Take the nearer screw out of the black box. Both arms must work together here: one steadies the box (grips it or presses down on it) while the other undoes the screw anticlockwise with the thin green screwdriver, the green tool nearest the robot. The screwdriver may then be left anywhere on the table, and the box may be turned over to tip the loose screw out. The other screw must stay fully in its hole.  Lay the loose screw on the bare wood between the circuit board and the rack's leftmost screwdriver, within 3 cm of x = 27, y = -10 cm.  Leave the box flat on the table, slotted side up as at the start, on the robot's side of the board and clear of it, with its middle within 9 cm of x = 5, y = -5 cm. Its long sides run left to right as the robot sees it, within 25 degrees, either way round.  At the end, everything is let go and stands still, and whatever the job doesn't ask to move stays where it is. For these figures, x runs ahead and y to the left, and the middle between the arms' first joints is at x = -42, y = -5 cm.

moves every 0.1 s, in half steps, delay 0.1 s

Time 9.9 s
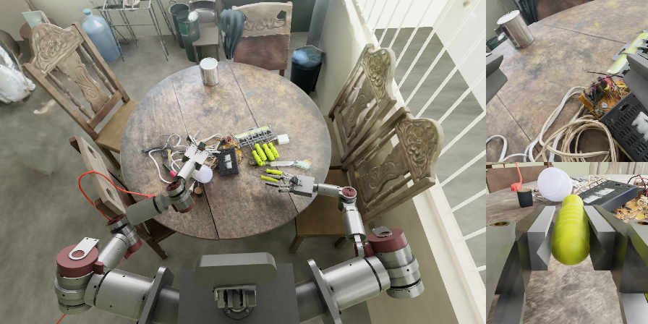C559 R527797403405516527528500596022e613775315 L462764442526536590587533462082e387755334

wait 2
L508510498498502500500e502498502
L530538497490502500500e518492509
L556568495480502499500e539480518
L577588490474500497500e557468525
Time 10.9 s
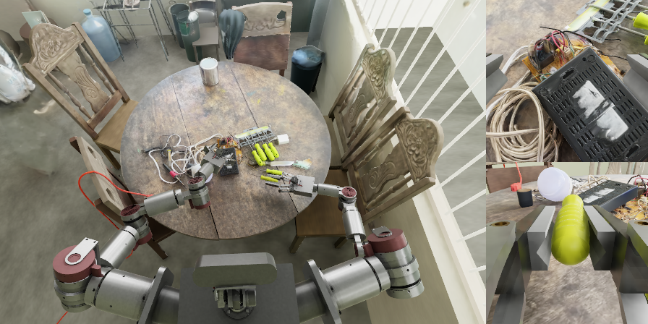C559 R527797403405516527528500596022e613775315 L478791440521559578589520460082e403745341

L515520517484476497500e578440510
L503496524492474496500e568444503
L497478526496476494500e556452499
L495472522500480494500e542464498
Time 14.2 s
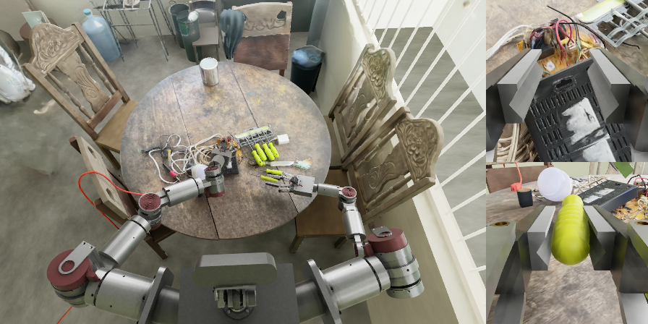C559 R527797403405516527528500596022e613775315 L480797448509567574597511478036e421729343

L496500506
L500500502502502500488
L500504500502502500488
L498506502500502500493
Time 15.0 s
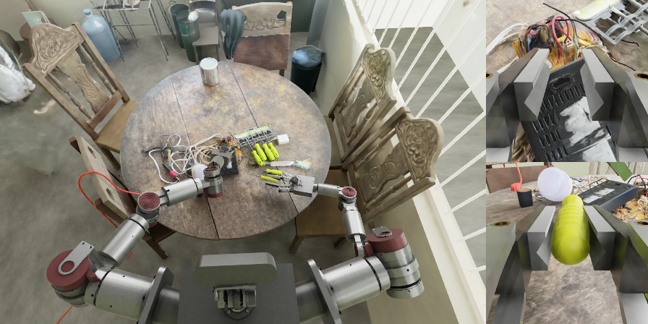C559 R527797403405516527528500596022e613775315 L479798449510566574597511477025e420728344

L500504500
L500506500
L500506498
L500506498e498492504
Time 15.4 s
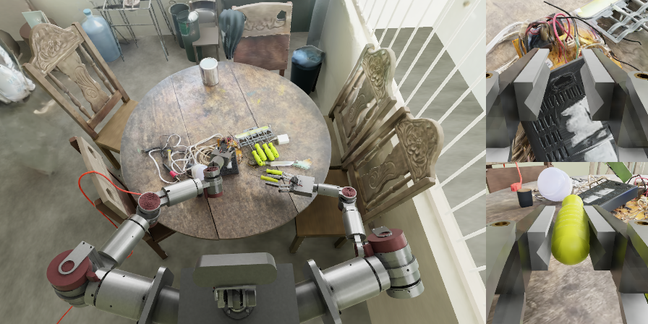C559 R527797403405516527528500596022e613775315 L479799449510566574597511477025e420728344

L500506500e500490504
L498502502
L500502500
L500504500
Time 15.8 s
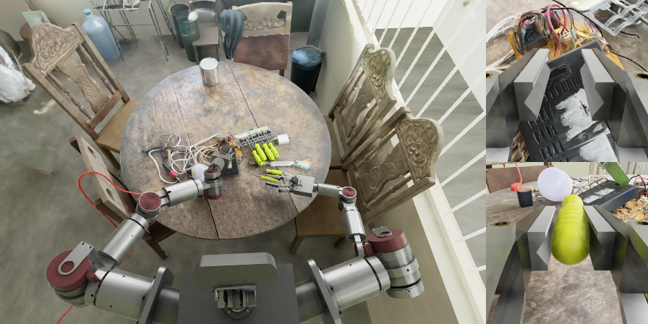C559 R527797403405516527528500596022e613775315 L480801448510567574597511476025e421728344

hold
L500504500
L500504500
L500506500
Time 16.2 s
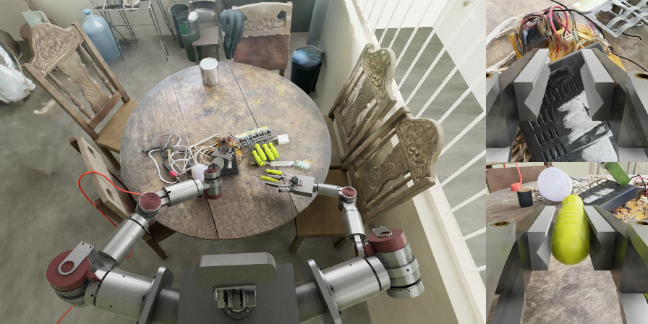C559 R527797403405516527528500596022e613775315 L479801448510567574597511477025e421728344

L500506500
L500504498
L500502498
L498504500
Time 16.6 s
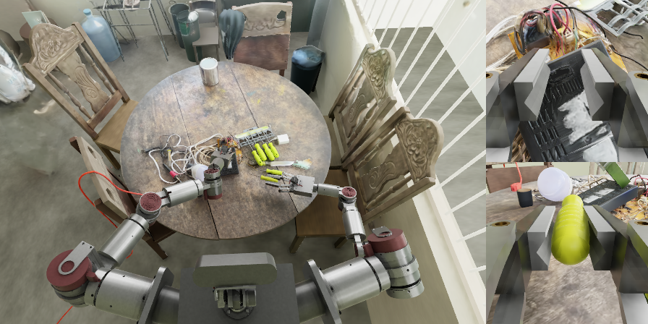C559 R527797403405516527528500596022e613775315 L480801448510567574597511477025e421728344

L500506500
L500500500
L500500500
L500498502
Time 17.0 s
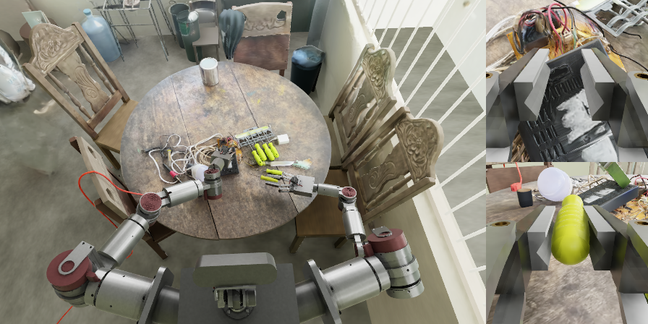C559 R527797403405516527528500596022e613775315 L480801448511566574597511477025e421728344

L500498498
hold
hold
hold
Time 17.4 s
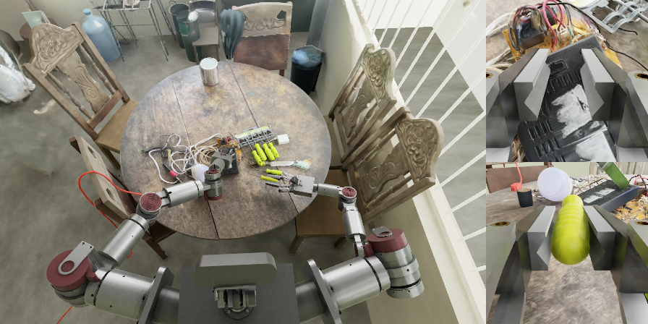C559 R527797403405516527528500596022e613775315 L481802447511567574597510476025e421728344

L500502500
L500504496
L500504492
L501506488
L501508484
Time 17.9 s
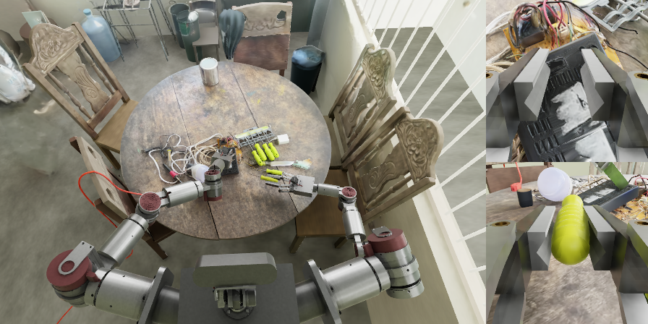C559 R527797403405516527528500596022e613775315 L480802446511567574597510477025e420728344

L501510478
L501512476
L501514476500500498500
L501512476
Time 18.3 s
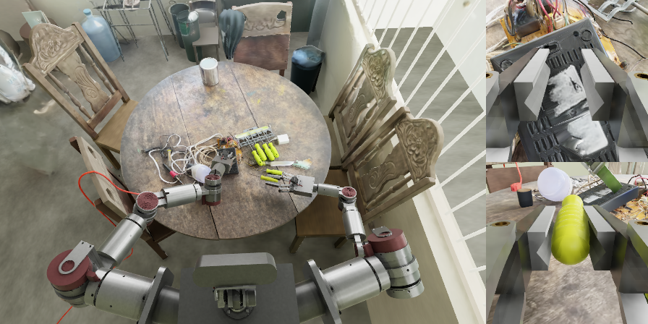C559 R527797403405516527528500596022e613775315 L481803442511566574597510476025e417729345

L499512474500498498500
L499512470498496498500
L501514470498496498500
L501512470
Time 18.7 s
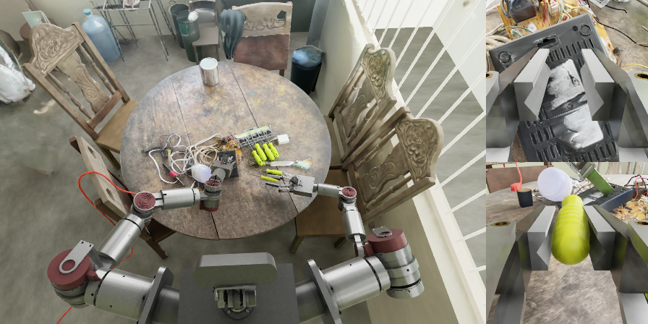C559 R527797403405516527528500596022e613775315 L481805437511565575597509478025e415731345

L502512468498498498500e488500503
L501514470498498496500
L501510472
L499510482
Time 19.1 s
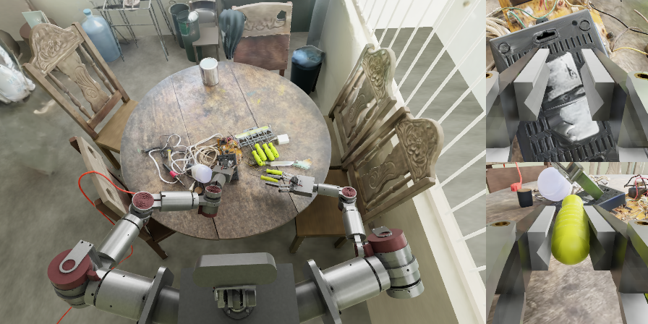C559 R527797403405516527528500596022e613775315 L482806432511565575598507480025e413731346

L499510480498496498500
L499512474498494494500
L502514468498496494500
L502514468496496494500
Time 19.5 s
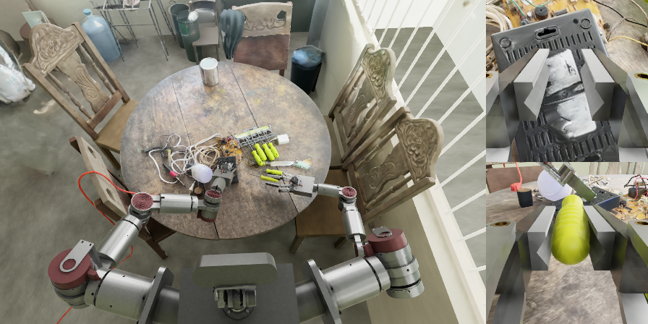C559 R527797403405516527528500596022e613775315 L482807428511565575598504482025e412733345

L502514468496494496500
L500516466498494496500
L499536444494494494500e498520492
L500528458
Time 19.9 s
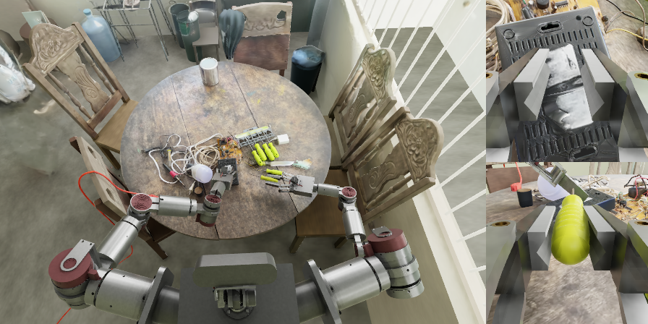C559 R527797403405516527528500596022e613775315 L482807423511565576599501485025e411734345

L502518466
L504524458
L501544434492498500500e500516492
L500528450e502508494
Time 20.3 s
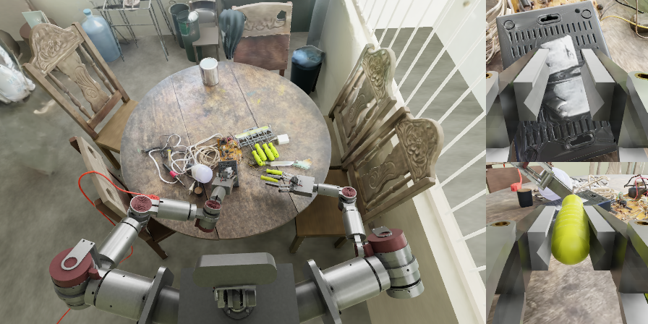C559 R527797403405516527528500596022e613775315 L482808419511564576599501485025e410736344

L503536446492498498500
L504522462
L501506474
L503504472
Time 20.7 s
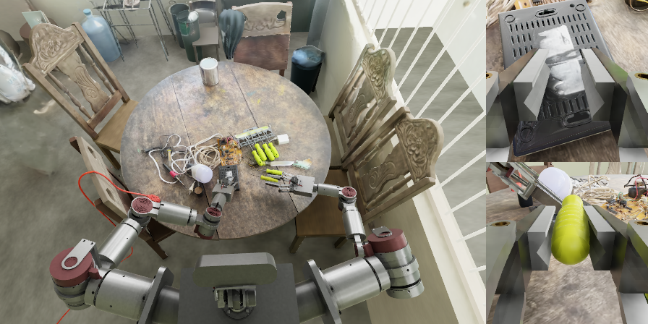C559 R527797403405516527528500596022e613775315 L483811411511566575599500485025e410738343

L503504472
L503504484
L503504482
L503504474
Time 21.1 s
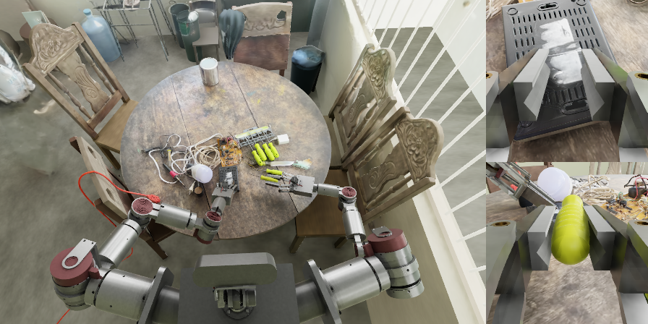C559 R527797403405516527528500596022e613775315 L482811408511565575599500486025e410739343

L504504468
L504504468
L504504468
L504506468
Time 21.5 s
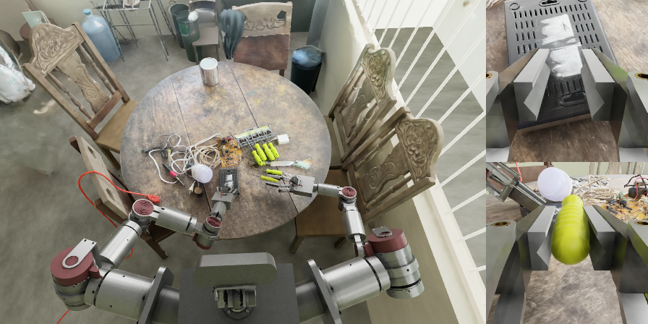C559 R527797403405516527528500596022e613775315 L483811402511565575599500486025e411740342

L503496480
L502482490
L502468504498500502512
L501458516500500500512
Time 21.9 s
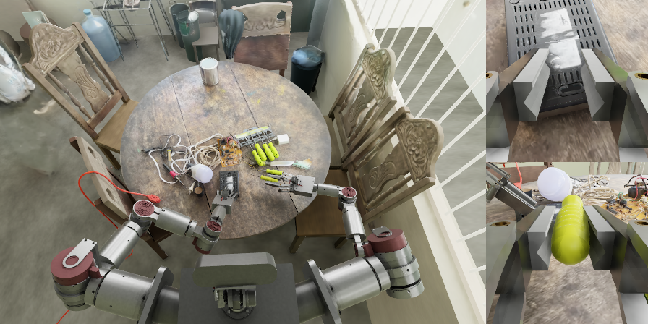C559 R527797403405516527528500596022e613775315 L483810398511566574599500485027e411740342

L501452520500500498521
L501450520500500500515
L499468514500500500509
L502490504
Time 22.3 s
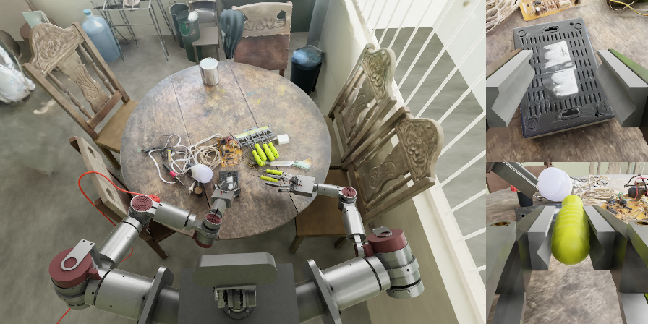C559 R527797403405516527528500596022e613775315 L484801401511566574599500485049e411735344

hold
hold
L500500500
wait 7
L502500504e502500500
L507496516e506502498
L512494533e510502494
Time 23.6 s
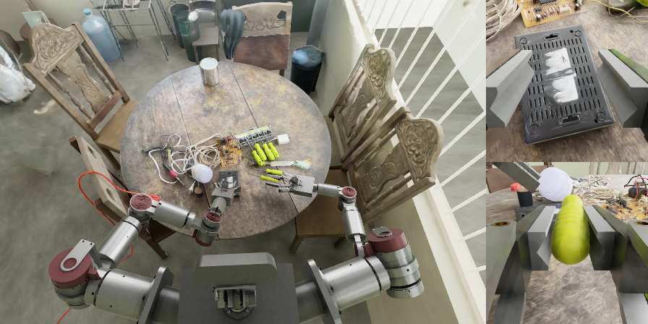C559 R527797403405516527528500596022e613775315 L484799403511566574599500485049e411734345

L518494545498496500500e518502493
L518494553496496500500e522504491
L515496559494496498500e523504489
L509502562494496498500e525504489
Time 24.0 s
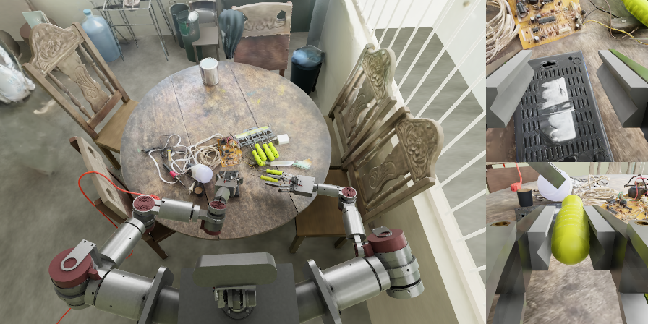C559 R527797403405516527528500596022e613775315 L486798414509567573599501487049e414735343

L503508560492496500500e527504487
L495516556490496500500e527504485
L490524548490496500500e525506485
L484530537490496500500e523506485
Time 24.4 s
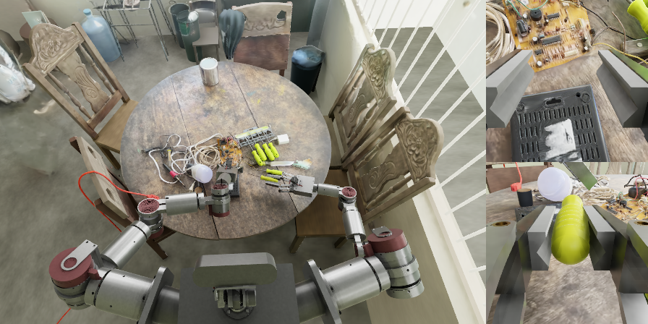C559 R527797403405516527528500596021e613775315 L485800427507572569599501489049e420736341

L483534527490498500500e521506487
L483532519490498500500e517504489
L485528511492498500500e512502493
L494516504e506502494
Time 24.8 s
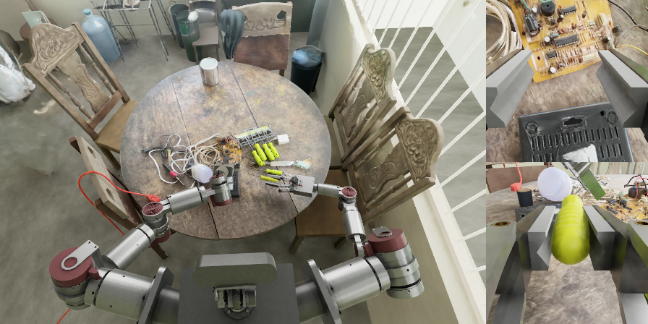C559 R527797403405516527528500596021e613775315 L481807432505576564600501490049e423736338

L498506502e502502498
hold
hold
hold
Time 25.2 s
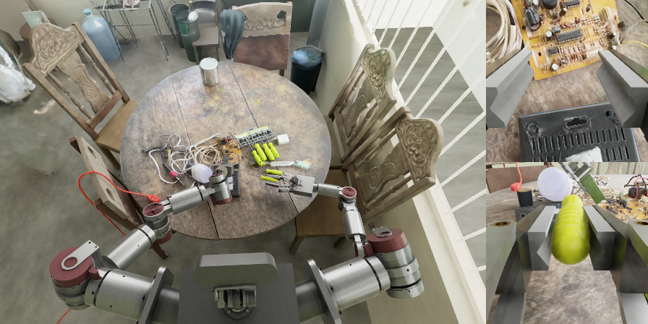C559 R527797403405516527528500596021e613775315 L481809432506577563600500491049e424737338

hold
R500494492484502503490 L500512500
R503490484470506507490 L500522500
R505490480468508506490 L500528498
R503490478466508506490 L500530498
R505490480466506508490 L502522490
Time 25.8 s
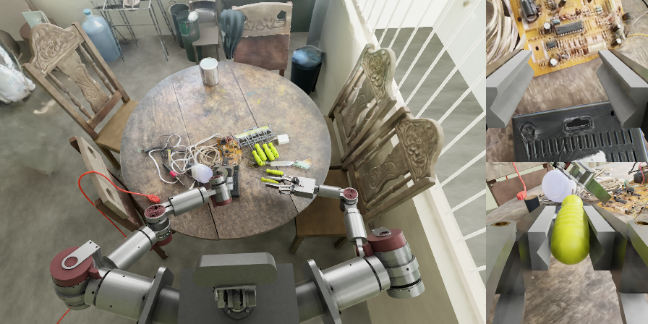C559 R528796399406518527531522592021e615776312 L480813433506577563600500491049e425738337

R505490480468506508490 L507514482e494498506
R505490480468508506490 L509506478e487496511
R503490480466508506490 L503502478
R503494488482504505490 L501500486
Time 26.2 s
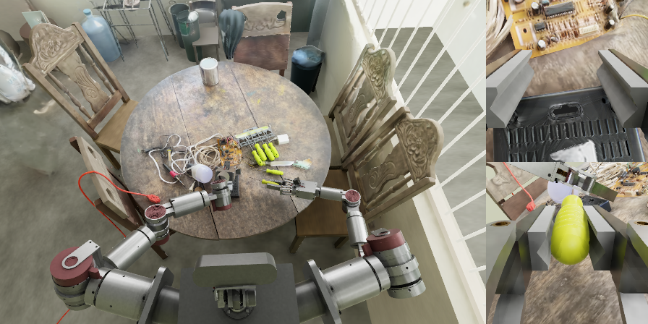C559 R528793395406519527533548581021e616776308 L483815429506577563600500491049e425738337

R503494488482504505490 L503502484
R503490482470506507490 L507500478
R503490480468506506490 L509502472
R505490480466506506490 L507502472e488494509
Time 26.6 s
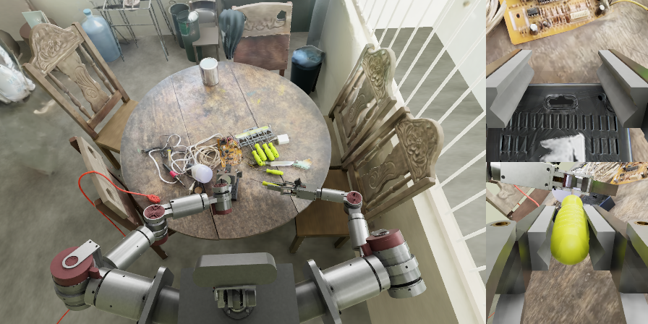C559 R529791392406520527534564569021e617777305 L484815425506577563600500490049e423739337

R505488480466508508490 L503502472e483492513
R505488480468508508490 L497500476500502502500
R505490480468506506490 L499500474
R505490480466506506490 L501502472
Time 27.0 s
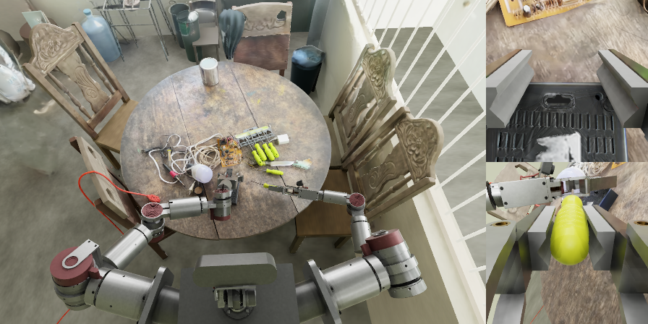C559 R530788388406522527532582547021e619777301 L486815419506577563599500490050e421739338

R503494488482504503490 L499502484
R503494488482504505490 L499502484500502500500
R503490484470506507490 L501502476
R503494488482504503490 L499502484e490492510
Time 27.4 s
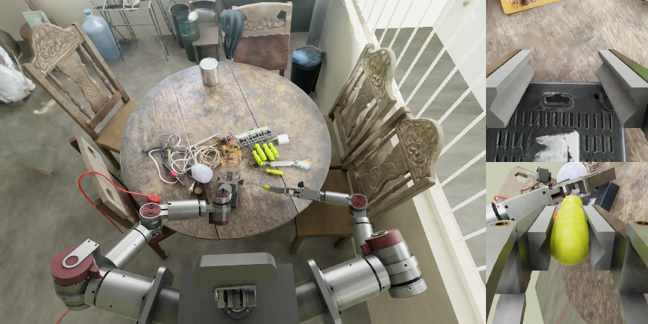C559 R530787385406523526530591528021e620777300 L486815415507577564599501488050e419740339

R502494490482504503490 L501502482498502500500e489490512
R503490484470508509490 L499500478
R505488480468508508490 L501502474500502500500
R505490478466506508490 L501502472500504500500
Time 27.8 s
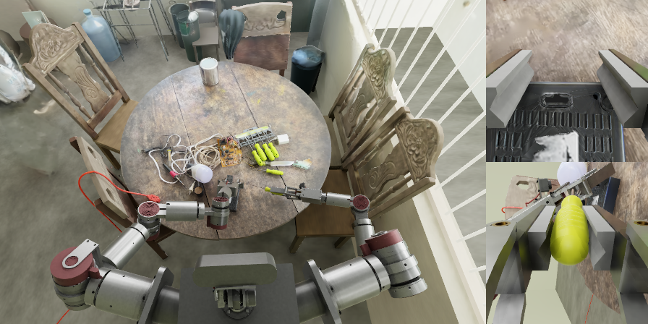C559 R531785382406523526526596509021e621777298 L487815410508577563599500487050e417739340

R503494488482502503490 L499502482
R502492490482504503490 L499502484
R503488484470508507490 L501502476500502500500
R503490480468508508490 L501502470
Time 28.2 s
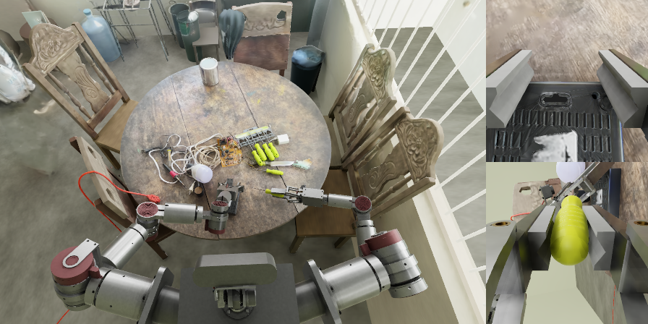C559 R531782379406524525522597488021e622777296 L487814406509577563599500485050e416740340

R503490482468508508490 L499502470500504500500e490498506
R500494490482504505490 L501504482e492492508
R500496492482504505490 L499502486
R500492490472508509490 L501500476500504500500
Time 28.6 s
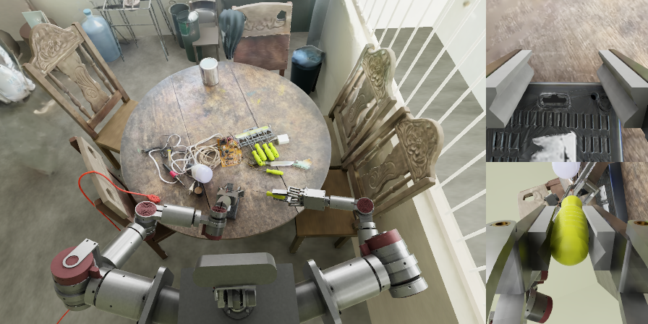C559 R532781377406525525516593468021e623777294 L488815401511577563599500483050e414740340

R500494492484506505490 L501500482
R500496492482506505490 L499502484
R498494490469508511490 L499502476500504500500
R498494492467510512490 L501502470500506500500
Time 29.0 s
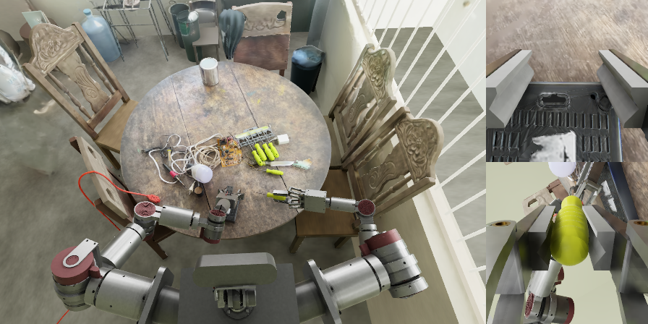C559 R533780375406524525509587451021e622777292 L488814397513577563598500481050e413741340

R496496494469512511490 L499502472498504500500
R498498496484508505490 L499502484
R496498496484508507490 L499502484500504500500
R496496498471512511490 L501502476
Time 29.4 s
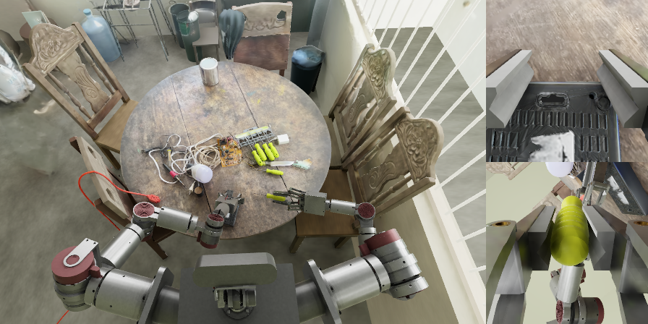C559 R532779374407523527499576435021e621777289 L488814392515577562597500477050e412742340

R494496498469514513490 L499504470500504502500
R494498498471514513490 L501502470500506500500
R496500498482508507490 L501502482e494496506
R498500498482508507490 L499504482500504500500e496496506
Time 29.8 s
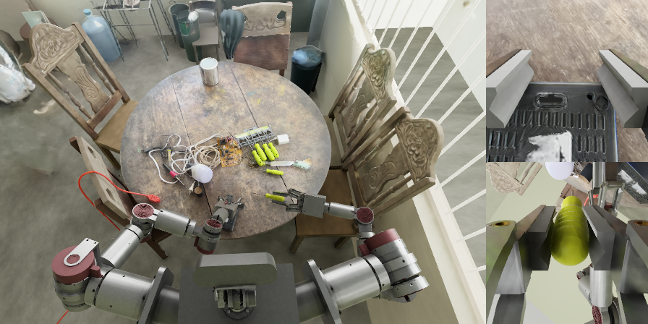C559 R531778373407521531487560421021e618778284 L489815387517577562597500474050e411744340

R496498500473514511490 L499502476500506502500
R496498498484508507490 L499502484
R496498498484508507490 L499502484498504500500
R496498500471512511490 L499502476500506500500
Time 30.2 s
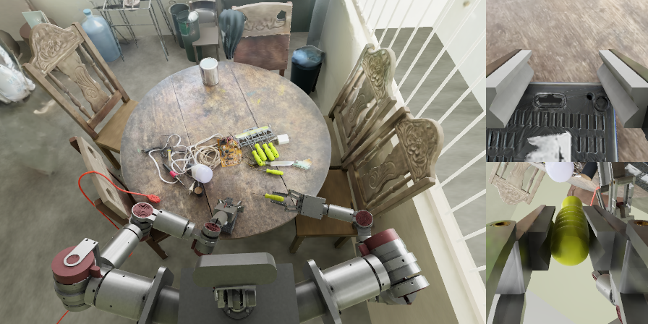C559 R531778373408520535478547415021e616778281 L489815383518577561596500471050e410743340

R494498498469514513490 L499502470500506500500
R494498498471516513490 L499502470500506500500
R496498498484510507490 L499502482
R496498498482508507490 L497502482498504500500
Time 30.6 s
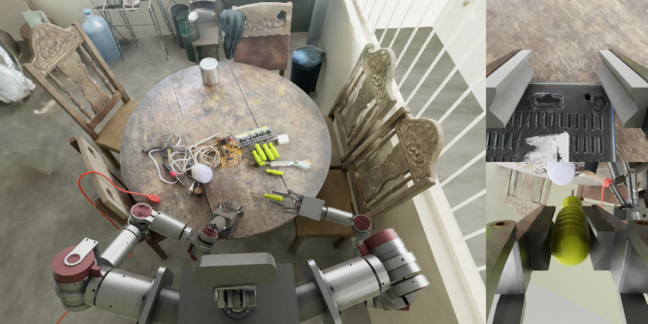C559 R530778373410520539466526410021e613777277 L489815378521577561594500467050e408744340

R496498500471512511490 L497502476498506500500
R496498498469514513490 L497502472500508500500
R494498498471514513490 L497502470500508500500
R496498498484508507490 L497504482
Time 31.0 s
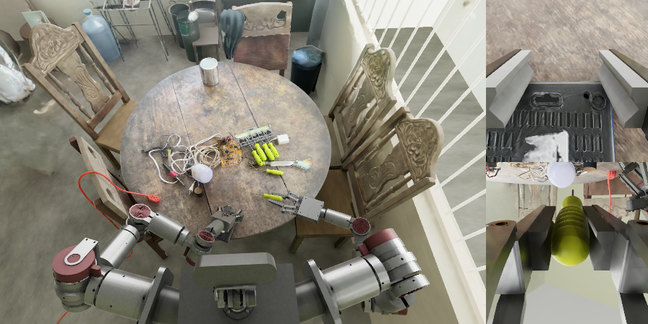C559 R529777373412522543457505410021e610777274 L489814373525577559593500462050e407745340

R496498498482508507490 L499502484500504500500
R496498500473512511490 L497502476500506500500
R494498498471514513490 L495504474500506500500
R494498498469514513490 L495502478500504502500
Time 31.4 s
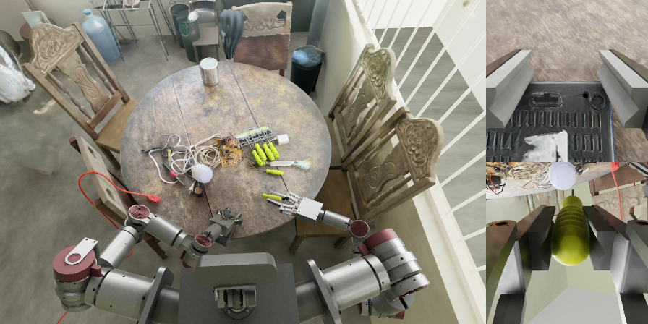C559 R528777372414523546450486414021e607777271 L489814369527576559591500458050e406746339

R496498500482508507490 L495492484
L496480490
L498480494
L498478498502502500500
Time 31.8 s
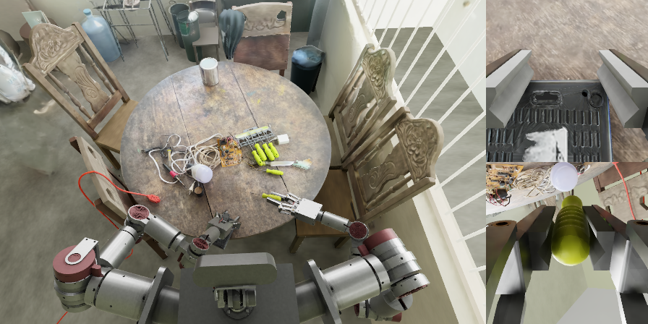C559 R528777372416525548447474419021e604776270 L487813365526577558591501458050e405746339

L498474498506504500500
L498470500506504500500
L498474500506504500500
L496474498516512501500
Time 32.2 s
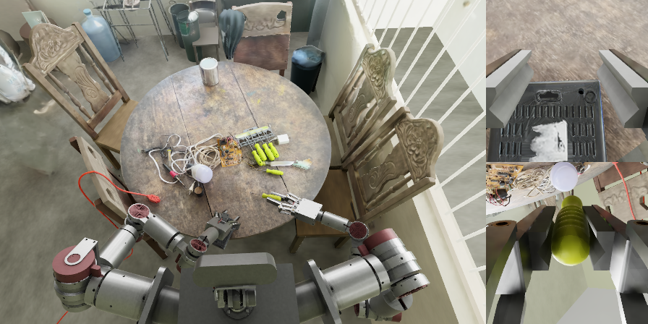C559 R528777372416525548447474419021e604776270 L487808364528576559589502455050e406745340

L494474496526518501500
L492486498518512501500
L492488496516512503505
L492484496520514503505
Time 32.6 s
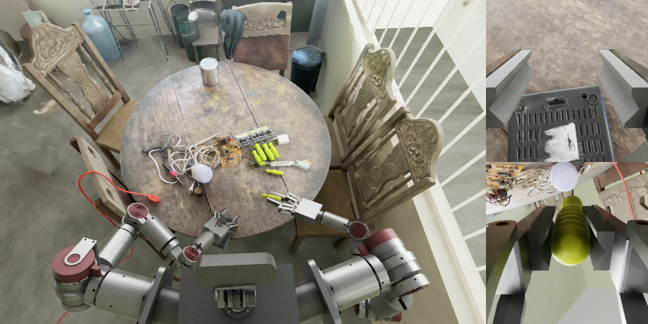C559 R528777372416525548447474419021e604776270 L487803364534567566584510447051e404745340

L494484496520512501500e484516491
L494486496518512501500e482518491
L492490494516512503500
L492488496516510503500
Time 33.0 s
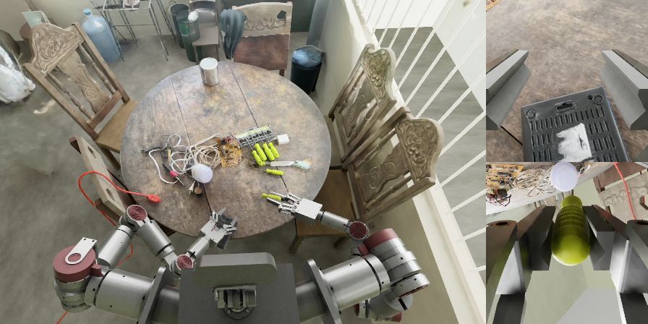C559 R528777372416525548447474419021e604776270 L486800362540558571579518441054e401747340

L494488498514508501500
L494490498512508501500
L494492498512508503500e480512493
L496492498510508502500e478516491
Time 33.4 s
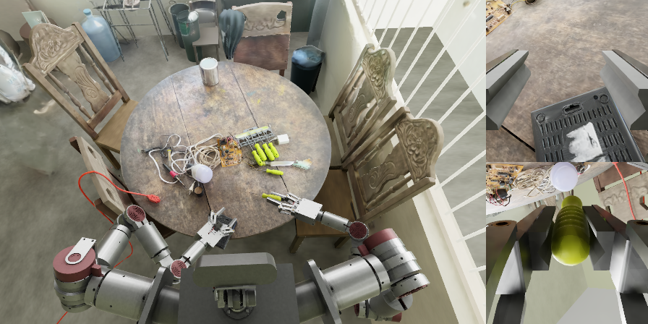C559 R528777372416525548447474419021e604776270 L485797362544551574574526438054e400748339

L496496496508506500500
L494494500508506500500
L496494498508506500500
L496496500506504500500
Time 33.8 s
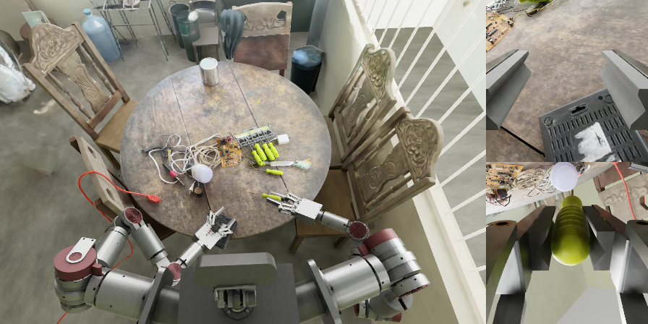C559 R528777372416525548447474419021e604776270 L484796361547547575571530437054e396750338

L498496500506504500500
L498496500506504500500e484512491
L498496498506502500500e483516487
L496498498504502500500
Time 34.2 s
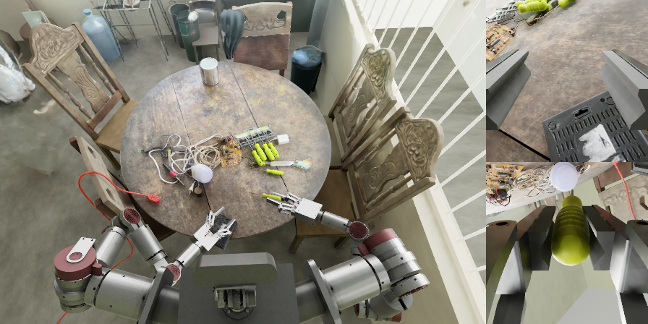C559 R528777372416525548447474419021e604776270 L484795361550543575569533436054e395751338

L496496498504504500500
L496496500506504500500
L498498500506504500500
L498496500504504502500
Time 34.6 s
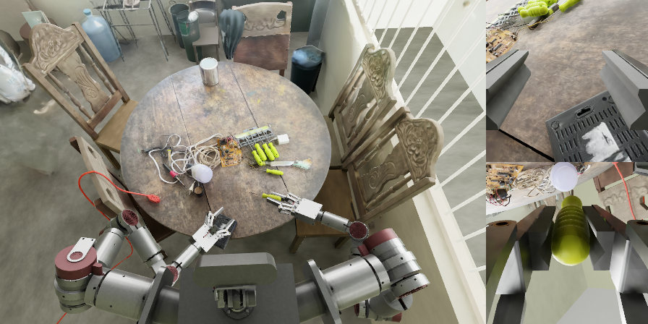C559 R528777372416525548447474419021e604776270 L483794360551541576568535435054e393752337

L496496500504502502500e482512489
L498496500506502500500e481516487
L496500496504502500500
L496498498504504500500
